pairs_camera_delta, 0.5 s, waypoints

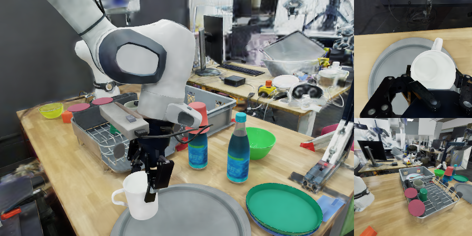R -78 156 515, -24 95 21, -57 -31 76, 73. Camera 515, -6 -90 -42

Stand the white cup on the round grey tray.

position x=+16 y=+69 z=+5 rotation rx=+0.9 ry=-3.8 rz=-1.7 grip=-41
